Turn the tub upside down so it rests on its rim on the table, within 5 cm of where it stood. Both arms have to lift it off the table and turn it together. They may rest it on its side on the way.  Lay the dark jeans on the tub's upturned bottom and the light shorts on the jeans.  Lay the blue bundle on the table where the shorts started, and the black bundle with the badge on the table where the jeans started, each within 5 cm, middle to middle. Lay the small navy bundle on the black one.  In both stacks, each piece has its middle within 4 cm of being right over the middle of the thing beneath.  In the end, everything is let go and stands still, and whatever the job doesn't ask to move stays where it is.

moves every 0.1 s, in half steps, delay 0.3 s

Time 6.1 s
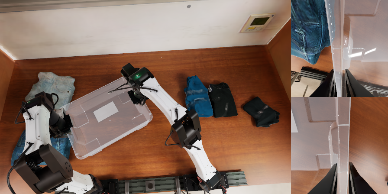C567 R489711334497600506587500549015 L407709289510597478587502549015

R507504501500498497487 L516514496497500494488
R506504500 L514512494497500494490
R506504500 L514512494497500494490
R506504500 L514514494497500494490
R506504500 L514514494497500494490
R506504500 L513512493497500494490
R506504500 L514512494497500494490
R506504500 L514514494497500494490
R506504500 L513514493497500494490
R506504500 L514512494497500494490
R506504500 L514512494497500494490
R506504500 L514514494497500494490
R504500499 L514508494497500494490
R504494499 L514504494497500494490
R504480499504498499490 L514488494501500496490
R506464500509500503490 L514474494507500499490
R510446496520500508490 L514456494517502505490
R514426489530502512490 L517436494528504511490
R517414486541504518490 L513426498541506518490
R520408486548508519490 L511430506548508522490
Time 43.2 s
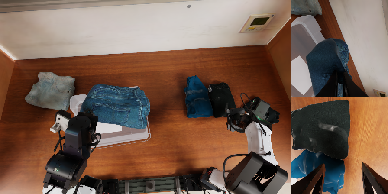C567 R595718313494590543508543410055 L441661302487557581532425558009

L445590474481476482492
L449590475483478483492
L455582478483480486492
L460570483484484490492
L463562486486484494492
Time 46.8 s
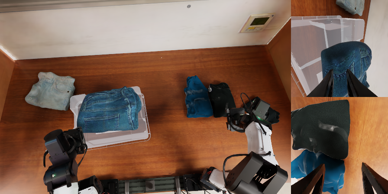C567 R595718313494590543508543410055 L425691291492573568492431572034

L514478494503508497500
L515458487504510499500
L514436483507510499500
L507412487510510501509
L500406492509514503509
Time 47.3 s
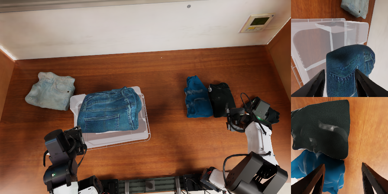C567 R595718313494590543508543410055 L424692289491576564490435576047

L487412504506516503500
L478426517503520503500
L465446533500522503500
L458456543499524501500
L452468549499526501500
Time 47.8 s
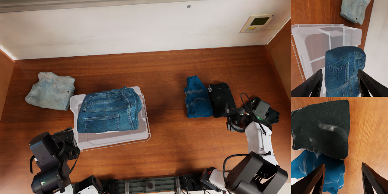C567 R595718313494590543508543410055 L420680285487577562487436576056

L450476549500526503500
L448484550503526503500
L447488551504524501500
L445490556509524503500
L444494557510524504500
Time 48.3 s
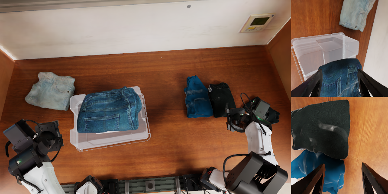C567 R595718313494590543508543410055 L406679291491583555488445582056

L447500557509524503500
L445502556509524503500
L445506556510522504500
L444508557510522504500
L444510557509522503500
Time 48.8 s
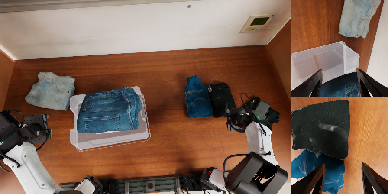C567 R595718313494590543508543410055 L392685299495586551491449586056

L441510557509522503500
L441510557510520504500
L438510557510520504500
L438510557510520504500
L436510557510520504500
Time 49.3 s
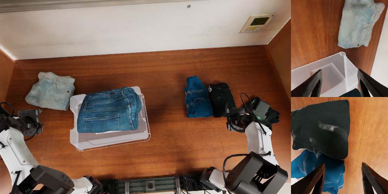C567 R595718313494590543508543410055 L377694307498588548496452588056

L436510557511520503500
L436510557511520503500
L438514554511518503500
L440518553510518501500
L441520551510518501500
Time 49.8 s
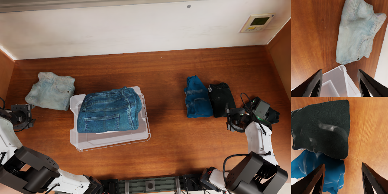C567 R595718313494590543508543410055 L363701314499589546500454589056

L441522551511518503500
L444526549511518503500
L450526546511518503500
L468514539511516503500
L476512536513516501500
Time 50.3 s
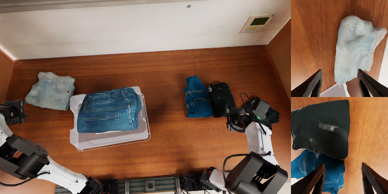C567 R595718313494590543508543410055 L349709321499589546504455589056

L478506534513514501500
L476508536513514501500
L483508528511514500500
L490506527510514498500
L493502527511512500500
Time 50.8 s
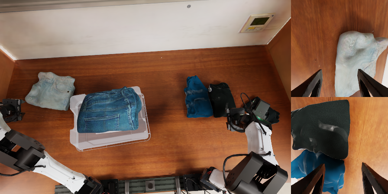C567 R595718313494590543508543410055 L340715326498589546508454589056

L493498527511512500500
L495500526511512500500
L492498526511512500500
L495500523511512500500
L496500521511512500500
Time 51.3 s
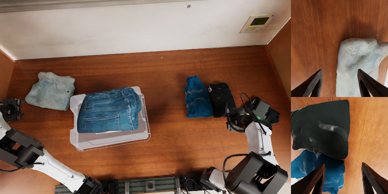C567 R595718313494590543508543410055 L337719327498589546509454589056

L500496520511512500500
L502490521511512500500
L503488523511512500500
L504488521511510500500
L506490520511510497500
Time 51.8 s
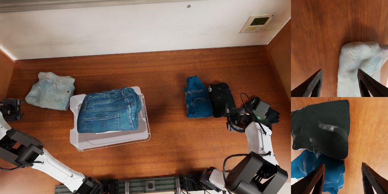C567 R595718313494590543508543410055 L335721328498589546509455589056

L507490518511510497500
L506492517510510498500
L506494511507508499500
L504496507
L503498503
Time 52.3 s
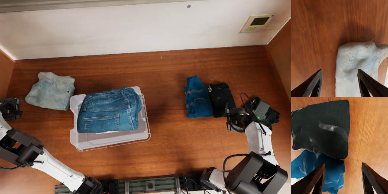C567 R595718313494590543508543410055 L335720330499588548512452587056

hold
hold
hold
hold
L499510501
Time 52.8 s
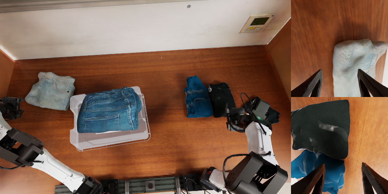C567 R595718313494590543508543410055 L335720331501586551514449585056

L499518507
L499540513
L499556521
L503554517
L510556513496496496500
L513552515496496496500
L516550515494498494500
L517548514494498494500
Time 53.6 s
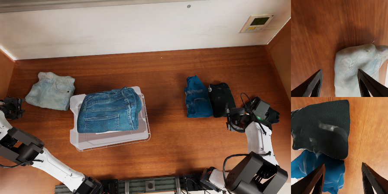C567 R595718313494590543508543410055 L333726333500585552515448584056

L514540514494498497500
L510528515
L510524515
L510528515
L510530513496496499500
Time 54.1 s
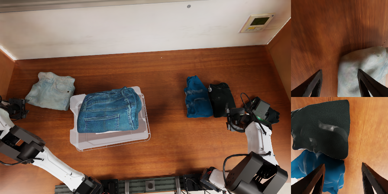C567 R595718313494590543508543410055 L333732334501586552514449585056

L506524511496496499500
L507524510496496499500
L509522508496496499460
L510522507496496499460
L510528498490496499464
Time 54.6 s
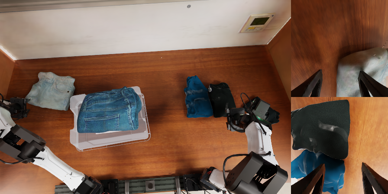C567 R595718313494590543508543410055 L333733336501585552514448584056

L508536486486494497482
L510538487486494497491
L510538487487494496492
L510536487487494496492
L508534489489496494492
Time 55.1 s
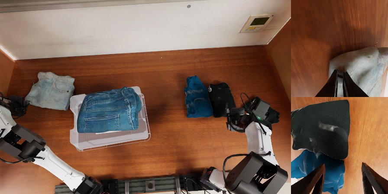C567 R595718313494590543508543410055 L334731339500583555516445582009

L508532489490496496492
L507532490490496496492
L507532490490496496492
L507532490490496496492
L507532490490496496492
L507532490490496496492
L507532490490496496492
L507524490491496497492
L508516491493496499492
L511498491497498503492
L515478493499498507492
L518448496502502513492
L520418503507504518492
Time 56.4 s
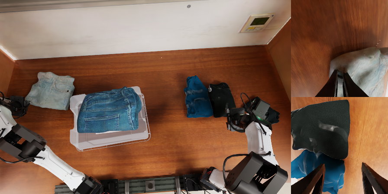C567 R595718313494590543508543410055 L334732339499584555516446583009

L517386511514508525492
L516356518522510529492
L517328528529516534492
L512344531527516529492
L516336535529518534492
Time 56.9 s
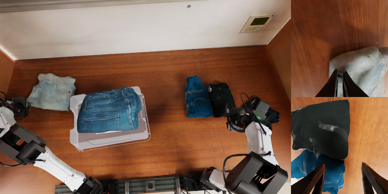C567 R595718313494590543508543410055 L337729336494585553516449584009

L524332538531522536492
L520350531529520531492
L529330536533526535492
L523354531529522528492
L536336538533528532492
